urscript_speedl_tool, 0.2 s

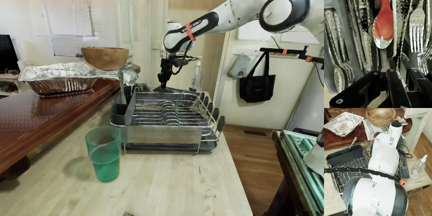R 22 276 936, -9 99 7, -53 1 -85, 12. Camera 374, 2 42 91, 100 -4 0

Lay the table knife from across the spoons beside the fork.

speedl(in_tool([0.098, -0.032, -0.187, 0.00, 0.00, 0.00]), a=5)
rq_move(255)
